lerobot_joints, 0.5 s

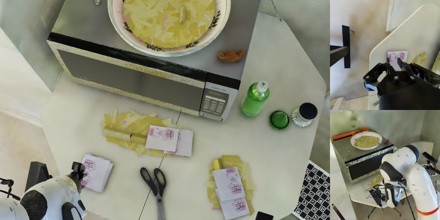R joints 40 27 -28 -155 -27 201 123, 440 119 41, 33 5 -94, 93 15 33, 36. Camera 372 -212 1218, 31 14 -94, 38 -92 -2
{"j1.pos": 40.1, "j2.pos": 27.1, "j3.pos": -28.4, "j4.pos": -154.8, "j5.pos": -26.6, "j6.pos": 200.8, "j7.pos": 123.1, "grip.pos": 41}

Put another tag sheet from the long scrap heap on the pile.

{"j1.pos": 45.9, "j2.pos": 17.6, "j3.pos": -33.7, "j4.pos": -161.1, "j5.pos": -24.3, "j6.pos": 197.3, "j7.pos": 119.5, "grip.pos": 40}
